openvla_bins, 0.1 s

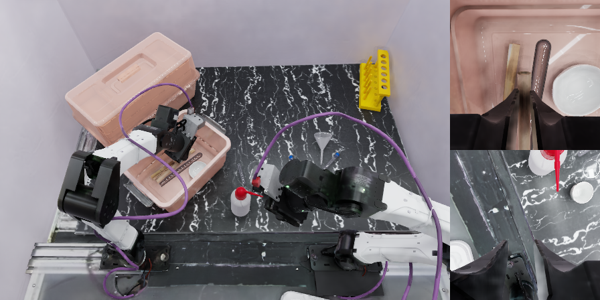R 136 150 754, -51 25 83, 35 -82 46, 29. L -136 17 1028, 38 10 92, 75 56 -37, 14. Camera 941, -3 -50 -86

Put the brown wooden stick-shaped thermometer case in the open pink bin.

128 128 128 128 128 128 83 128 128 128 128 128 128 0
